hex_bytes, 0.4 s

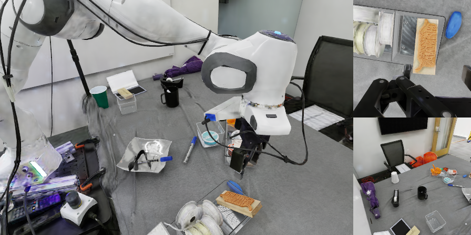R 157 448 383, -8 99 -7, 72 11 69, 69. Camera 635, -4 57 82, 100 7 0

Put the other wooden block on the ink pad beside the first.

7B78129268107ED8372D5
